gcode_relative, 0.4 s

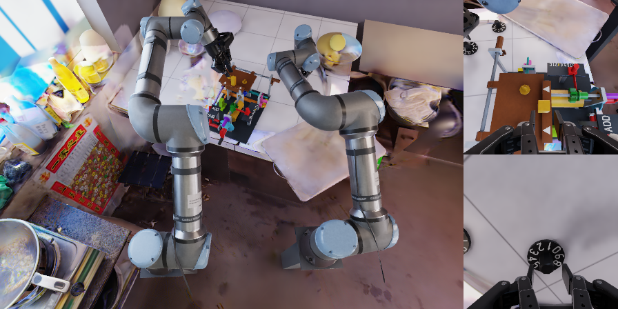R 886 -383 51, 16 -21 -97, 81 59 0, 44. L 743 11 232, -21 -42 -88, -89 46 -1, 30. Camera -122 18 1068, 47 0 -89, -4 -100 -2

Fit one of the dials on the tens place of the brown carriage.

T1 G91 G1 X2.7 Y-3.2 Z-15.4 A0.0 B0.0 C0.0 S44.2
T2 G91 G1 X0.0 Y0.0 Z0.0 A0.0 B0.0 C0.0 S29.5
